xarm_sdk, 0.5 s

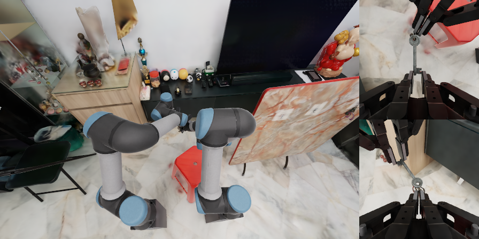R 557 -30 238, 49 50 -71, 71 -71 -1, 2. L 585 54 262, -2 -3 -100, -97 24 1, 13. Camera -91 23 1173, 62 -4 -79, -9 -100 -3
right.set_servo_cartesian([557.0, -29.8, 238.1, -179.6, -44.6, 44.6])
right.set_gripper_position(23)
left.set_servo_cartesian([585.2, 53.7, 262.1, 179.3, -2.0, -104.0])
left.set_gripper_position(132)

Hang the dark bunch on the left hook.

right.set_servo_cartesian([557.3, -29.8, 240.1, -179.7, -44.7, 44.7])
right.set_gripper_position(0)
left.set_servo_cartesian([585.1, 53.5, 262.1, 179.3, -2.0, -104.0])
left.set_gripper_position(1)
